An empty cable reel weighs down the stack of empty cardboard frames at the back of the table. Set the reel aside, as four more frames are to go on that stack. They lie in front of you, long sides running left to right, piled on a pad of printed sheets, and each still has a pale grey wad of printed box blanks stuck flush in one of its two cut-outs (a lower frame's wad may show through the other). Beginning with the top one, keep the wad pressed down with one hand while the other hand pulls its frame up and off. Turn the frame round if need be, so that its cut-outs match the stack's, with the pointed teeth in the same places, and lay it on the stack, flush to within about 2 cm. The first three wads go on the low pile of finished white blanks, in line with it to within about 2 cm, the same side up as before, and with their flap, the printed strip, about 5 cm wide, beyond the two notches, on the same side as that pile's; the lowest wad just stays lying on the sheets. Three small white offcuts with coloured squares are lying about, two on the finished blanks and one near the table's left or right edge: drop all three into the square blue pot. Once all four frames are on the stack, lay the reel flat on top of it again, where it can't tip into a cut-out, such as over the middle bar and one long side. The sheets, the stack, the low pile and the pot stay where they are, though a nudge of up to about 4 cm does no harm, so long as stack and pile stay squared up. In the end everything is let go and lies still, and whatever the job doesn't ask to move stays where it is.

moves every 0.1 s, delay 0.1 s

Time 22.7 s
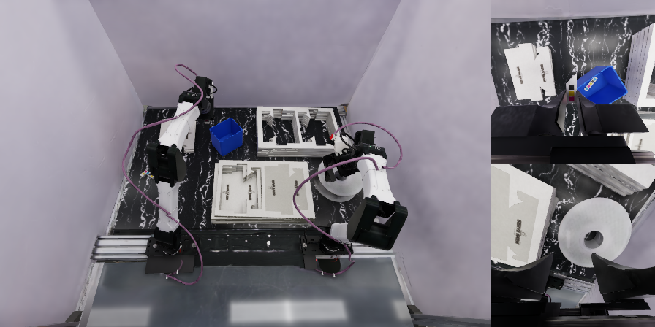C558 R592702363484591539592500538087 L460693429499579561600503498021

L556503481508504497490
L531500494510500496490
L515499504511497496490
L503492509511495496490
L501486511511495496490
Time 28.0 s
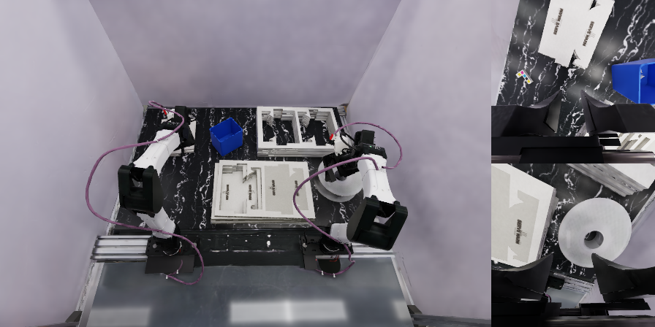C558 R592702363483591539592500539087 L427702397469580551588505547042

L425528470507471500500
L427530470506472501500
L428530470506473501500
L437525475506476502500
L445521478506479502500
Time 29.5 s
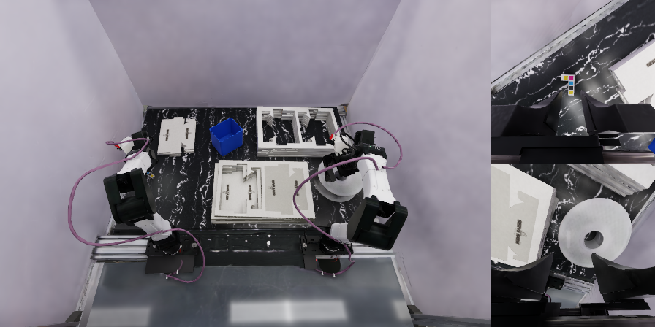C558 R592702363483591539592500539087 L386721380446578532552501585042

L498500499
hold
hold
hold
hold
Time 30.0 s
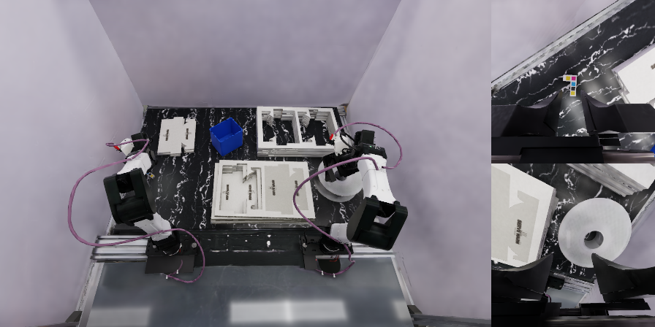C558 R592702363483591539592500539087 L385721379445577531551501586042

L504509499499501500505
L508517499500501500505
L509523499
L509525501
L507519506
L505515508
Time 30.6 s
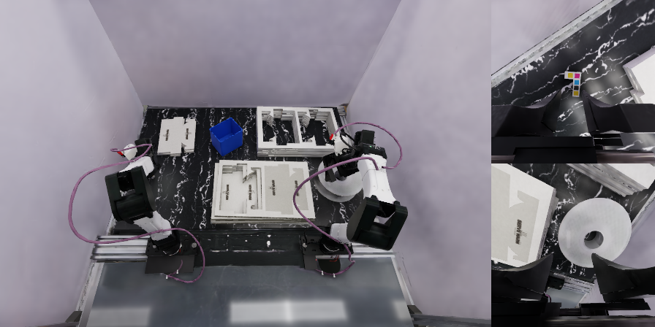C558 R592702363483591539592500539087 L387729376445579529550503586046

L503509508
L502506508
L502502507
L503500506
L504500504
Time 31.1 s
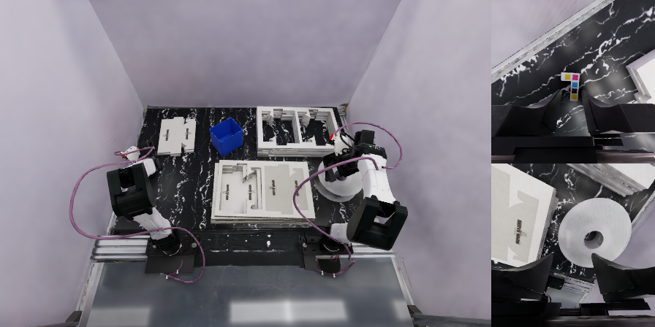C558 R592702363483591539592500539087 L387733377445578531550502587046

L504500503
L504500502
L504500502
L504500502
L503500502
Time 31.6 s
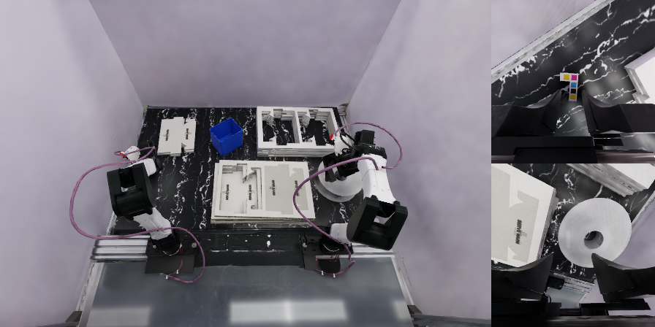C558 R592702363483591539592500539087 L387732378445577531551501586046

hold
hold
hold
hold
L499500500500500500460
L499500500500500500460
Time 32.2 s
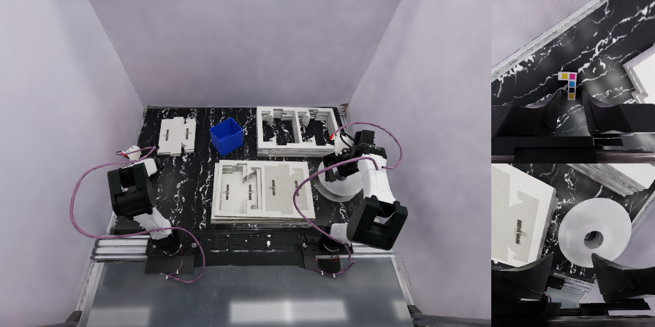C558 R592702363483591539592500539087 L388733378445577532551501586041

L499500500500500500464
L500500500499500499486
L500500500499500499486
L500500500499500500486
L500490500
L500479500
L502458501
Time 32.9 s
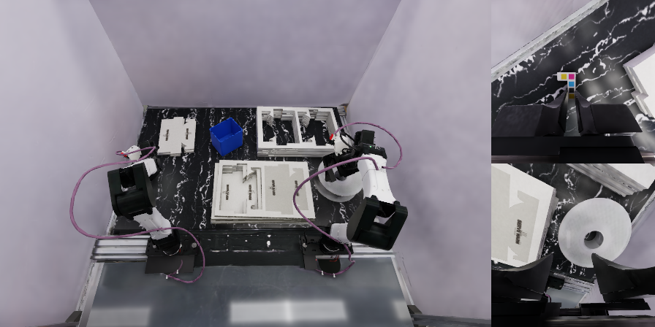C558 R592702363483591539592500539087 L388733378445578531551502586015

L503437504501501500490
L521424515503508501490
L539423521504514501490
L560437524501522501490
L569450523498525500490
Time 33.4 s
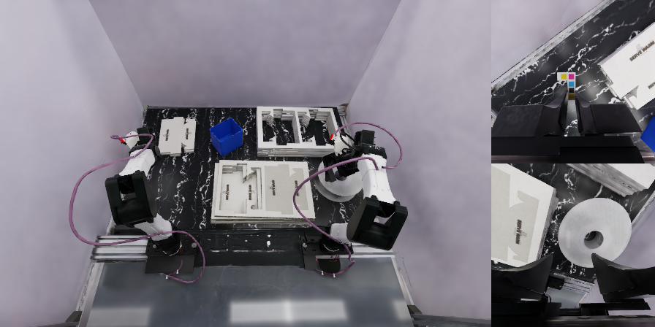C558 R592702363483591539592500539087 L394713384448576538558500581015

L570455523498526501490
L570454525499527501490
L571457528499528501490
L572463530498529501490
L574470530497530501490
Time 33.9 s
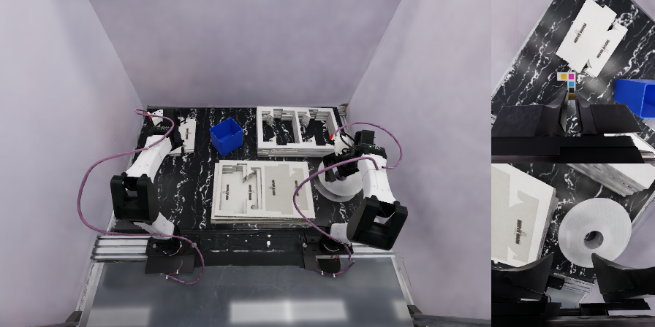C558 R592702363483591539592500539087 L423696397462575555582499558015

L576474531497531501490
L579480531498531501490
L580485532499532501490
L581494532499532501490
L581500533500532500490
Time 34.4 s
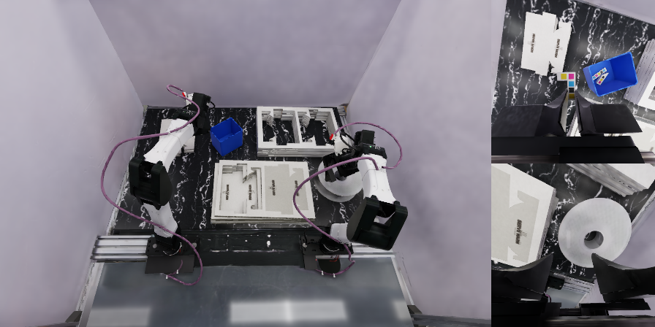C558 R592702363483591539592500539087 L453689410482575564597501525015

L571510529500529500490
L561517525501525499490
L540518516502518499490
L524514513504512497490
L514504510506507497490
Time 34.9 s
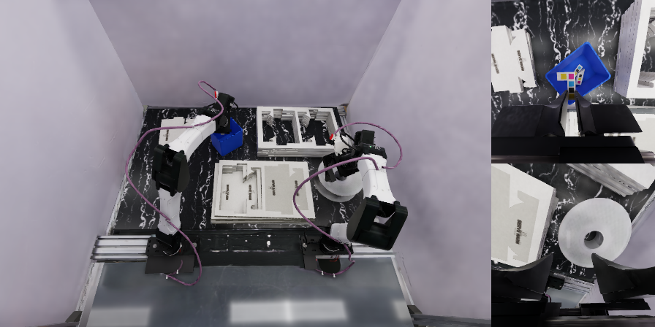C558 R592702363483591539592500539087 L475699418498578563600504498015

L509502507505505497490
L507498504504505497490
L507494504504504497490
L506493503503504498490
L505492502503504498490
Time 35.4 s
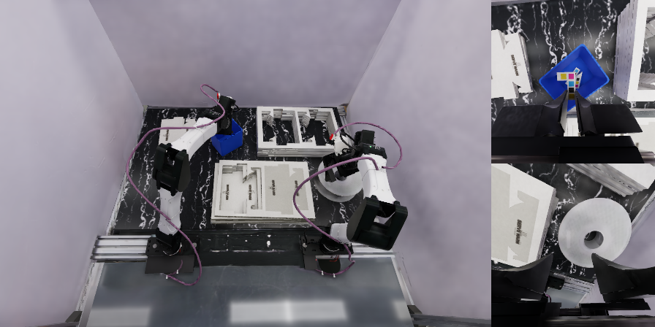C558 R592702363483591539592500539087 L476702420501576565600502496015

L505492501502504498490
L505492501502504498490
L504493501502503498490
L503493500502502498490
L502494500
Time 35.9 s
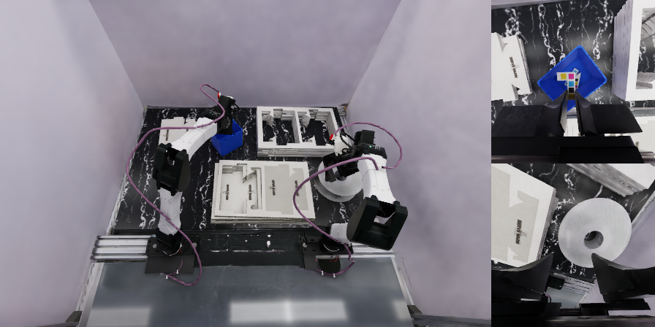C558 R592702363483591539592500539087 L477702421503576565600502494015

L500494499
L500492499
L499492500
L499493500
L499495500
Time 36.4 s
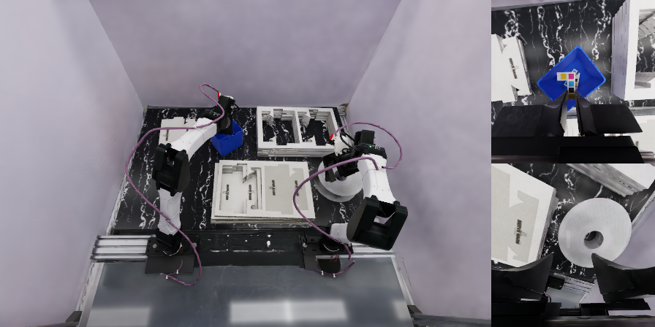C558 R592702363483591539592500539087 L477701420504575566600501493015

hold
hold
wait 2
L500502500499500501528
L500501500500500500528
L500501500500500500525
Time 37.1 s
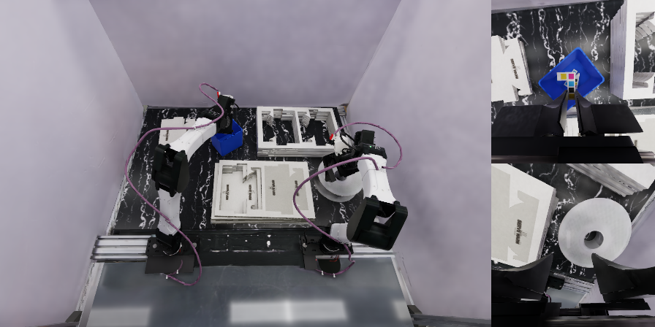C558 R592702363483591539592500539087 L477700420504575567600501493028

hold
hold
hold
hold
R500500500500500500467 L501488499
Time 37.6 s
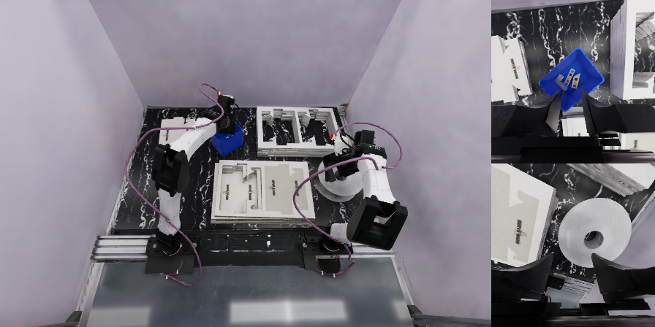C558 R592702363483591539592500539087 L477700420504575567600501493042

R500500500500500500467 L501474498499501500500
R500500500500500500475 L515466476500510500488
L531462456500518500488
L543478432499526501491
L551492419498531502500
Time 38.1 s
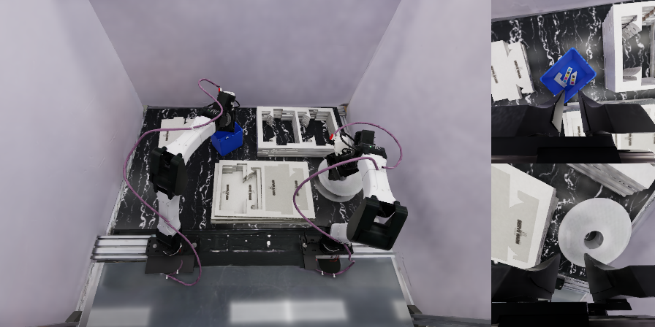C558 R592702363483591539592500539055 L481692415510573567599500486030

R487501504502495501500 L551508418498533502500
R474502507503489501500 L550517425499532501500
R449503514506480503500 L550522431500532500500
R432502519508473505500 L551522432501532499500
R421502524510469507500 L552520433502532498500
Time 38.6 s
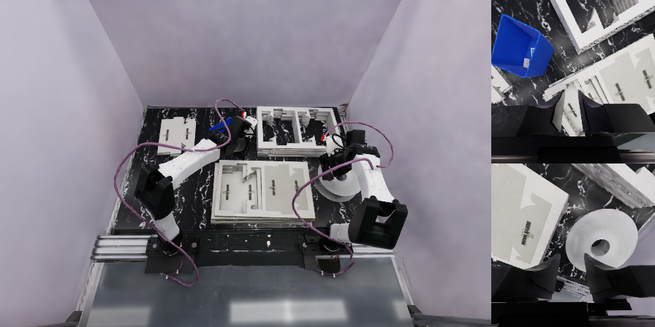C558 R583704365478590537586500551055 L499695382533576556585501448030

R418502526510468509500 L553519432502532498500
R419503528509469510500 L552518433502531497500
R418502528509468511500 L551519434501530497500
R417498531510467512500 L544518442501526497500
R415492535512466513500 L539515450501523498500
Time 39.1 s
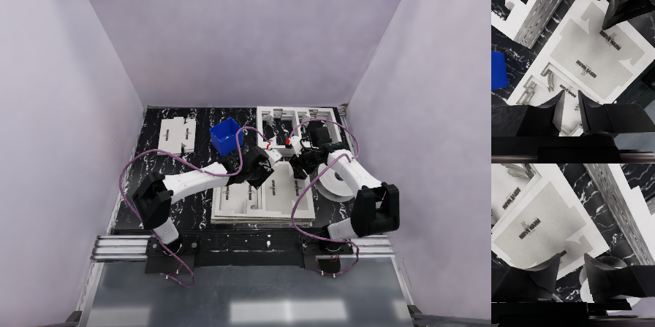C558 R552709371455585527558504582055 L517703354552576538558501419030

R414489536511466514500 L529511466501517498500
R415490533510466515500 L521510477501512499500
R425490527508470514500 L512512489500507500500
R435491522507473513500 L506514494499504501500
R453490515505480510500 L504513496499503502500
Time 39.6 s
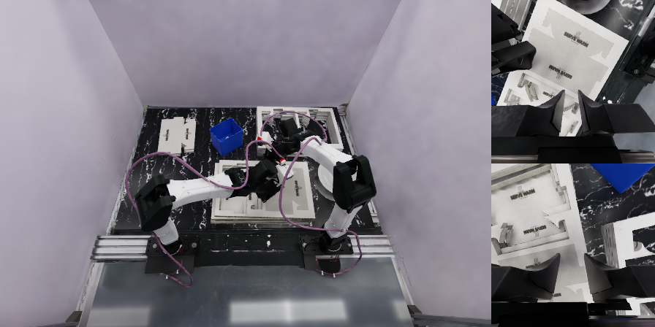C558 R521710382436577511521504598055 L525704343561573530543501410030

R466489511504484509500 L503513496499502502500
R480489505503490506500 L503513497499502502500
R489490501501494504500 L503513497499502502500
R494491499501496503500 L502512497498502503500
R495492499500497502500 L501510497498501502500
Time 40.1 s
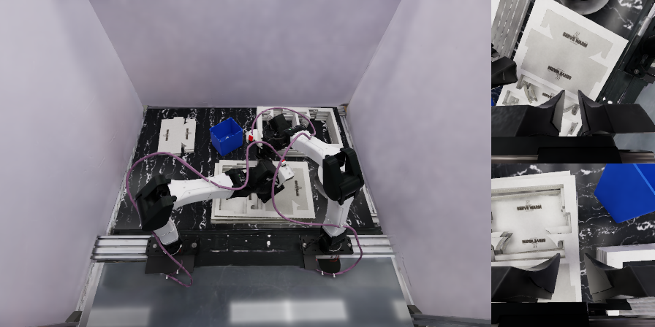C558 R512710385431572504507501600055 L526705343561573529542501409030

R496492499500497502500 L500505498
R496492499500498502500
R496493500
R498497499
hold
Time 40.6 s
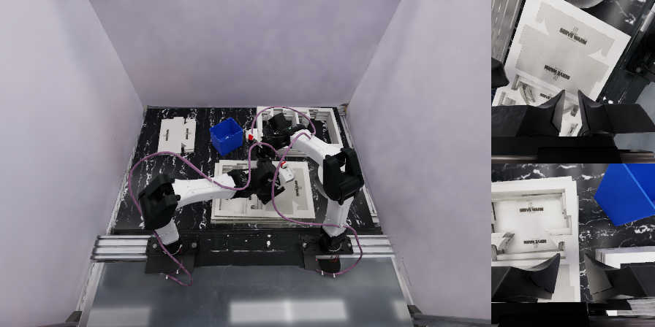C558 R511708386429571503505500600055 L526707342560575527541500409030

hold
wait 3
R499509501500499500500 L507505503
R498517502500497500500 L514511505
R498523502 L523518509500500500500
R498527502 L530524512
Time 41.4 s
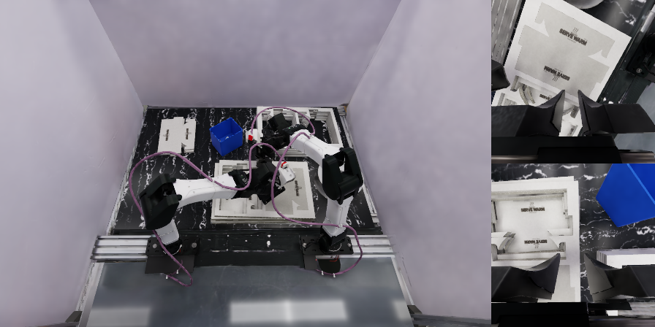C558 R511710385429571501503502600055 L527709342560575527541500409030

R499524502 L531519512
R499522501 L531508513503500496500
R499518501 L528500512503500494500
R499515501 L525505511503500495500
R500510500 L518507509502500497500
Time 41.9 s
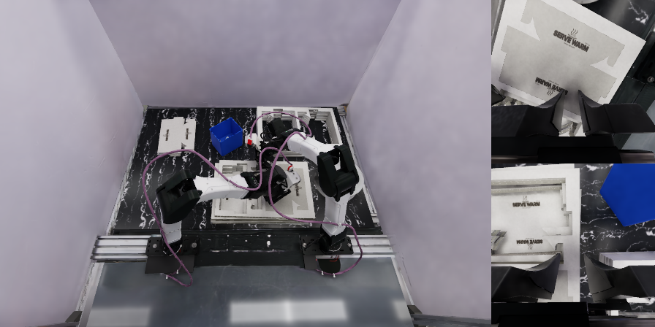C558 R510717386429571500502502600055 L534718345559576526541500409030

R500508499 L513509507
R500507499 L509508505
R500507498 L508508505
R500506498 L507507504
R501506498 L507506504
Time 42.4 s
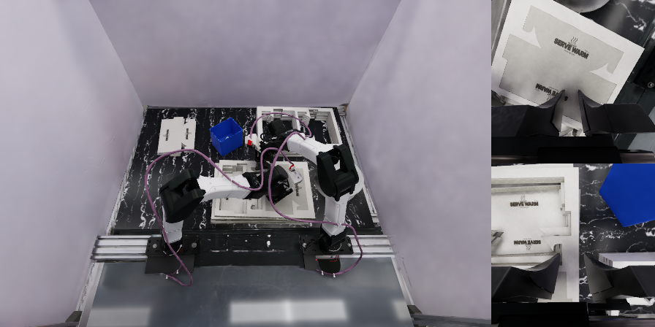C558 R510717386429570501502501600055 L536719346561574527541500409030

R501506498 L507506504
R500503499 L507506504
L507506504
L507506504
L507506504
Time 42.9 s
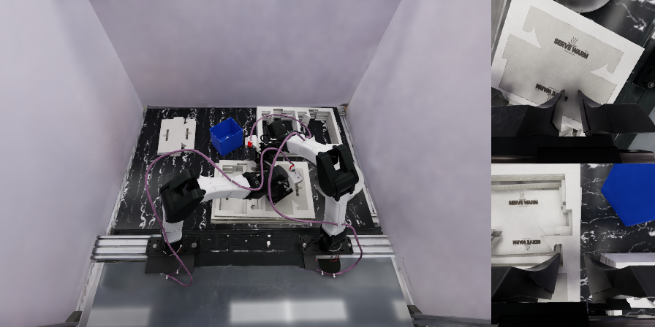C558 R510719386429570501502501600055 L536719346561574527541500409030

L507506504
L507506504
R501500499499500500460 L507506504
R501500499500500500460 L507506504
R501501499499500500460 L507506504
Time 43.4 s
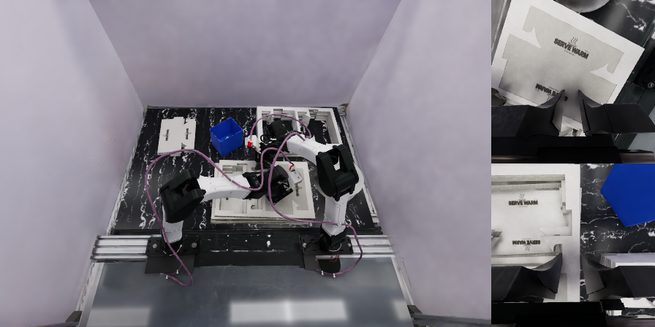C558 R510719385429570500502501600039 L536719346561574527541500409030

R501500501500500499467 L507506504
R501500501500500499467 L507506504
R501500501500500499467 L507506504
R501496501 L507507504
R501492501 L507509504
R501485501500500501490 L506509504
R501479501499500502490 L506509504
R501474501499500504490 L506509504
R499469501498500506490 L505509504
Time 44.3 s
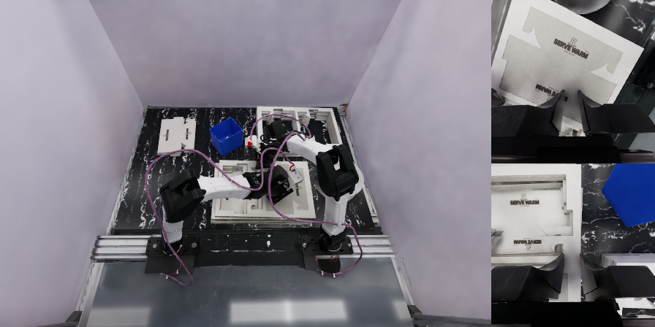C558 R510719385429570500500501600034 L537718346562574528541500409030

R498467500498501508490 L504510503
R498465501497501510490 L502510502499500503500
R497465500497502510490 L501510502499500503500
R495464499497501509490 L499510501499500504500
R494465498497501505490 L498510500499500504500
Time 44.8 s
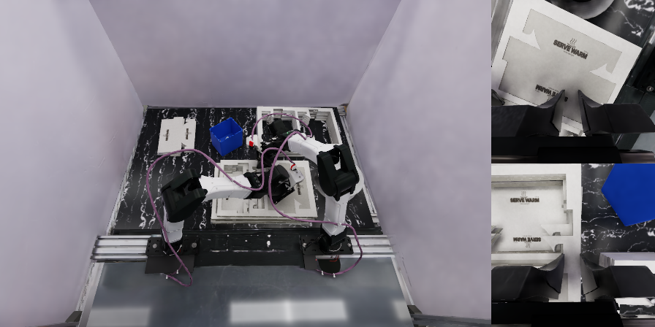C558 R511718386429570499500501600034 L539718347563572528541500409030

R493465498496501501490 L498510500499500504500
R493465499496501498490 L497510500499500504500
R494469499496502495490 L497511500498500505500
R495480499497502493490 L497510499498500504500
R495488498497502493490 L496510499498500504500
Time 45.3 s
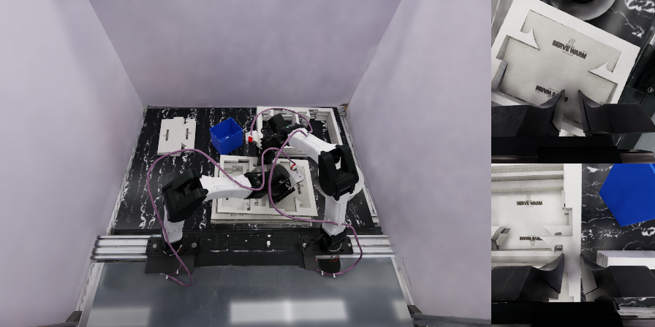C558 R511712386431573497499502600034 L539718347563572529541500409030

R497490498497503495490 L496509498498500504500
R499489499498504497490 L496509498498500504500
R499487499498504499490 L496509499498500504500
R499487499498504499490 L496508498499500503500
R499486499498504500490 L496508498499500503500
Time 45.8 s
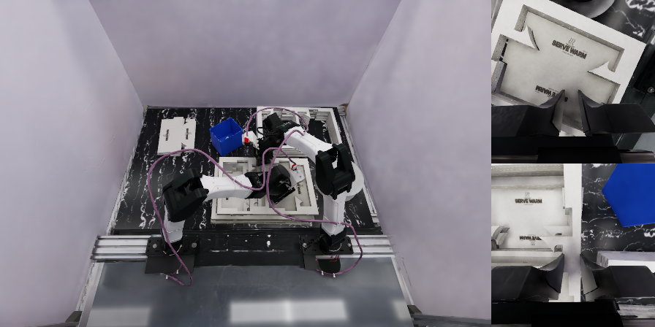C558 R510713386435576496498503600034 L539719347563573528541500409030

R499488498498503500490 L496509498499500503500
R501492497498503500490 L496509499499500503500
R502494497 L496508499499500503500
R501495498 L496508499499500503500
R500494500 L496509498499500503500
